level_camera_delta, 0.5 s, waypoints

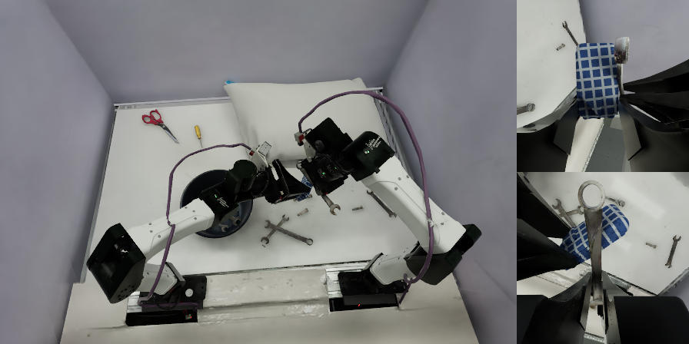R 160 710 329, -20 94 29, 83 0 56, 14. L 107 739 337, 88 29 38, 34 -94 -9, 52. Camera 969, -1 88 47, 100 1 0

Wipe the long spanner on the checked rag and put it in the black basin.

R498498502501500501486 L524487450502514494459
